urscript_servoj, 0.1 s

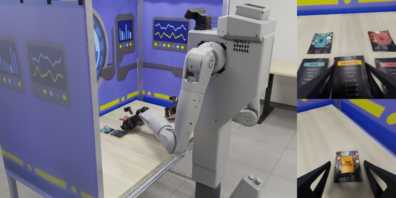R joints 23 -4 8 114 -29 -29 -50, 436 -261 37, 65 -42 -63, -54 -84 1, 89. L joints 5 15 -33 -94 39 32 -41, 591 67 20, 77 1 -64, 1 -100 0, 76. Camera -612 1464 884, 55 -76 -34, -81 -59 0
servoj([0.4019, -0.0708, 0.1408, 1.9974, -0.5105, -0.5112, -0.8682]) # right
rq_move(3) # right
servoj([0.0827, 0.2614, -0.5830, -1.6428, 0.6872, 0.5584, -0.7102]) # left
rq_move(41) # left

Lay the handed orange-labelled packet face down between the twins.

servoj([0.4109, -0.0643, 0.1378, 1.9983, -0.4961, -0.5234, -0.8360]) # right
rq_move(0) # right
servoj([0.0802, 0.2583, -0.5875, -1.6322, 0.6845, 0.5431, -0.7046]) # left
rq_move(58) # left
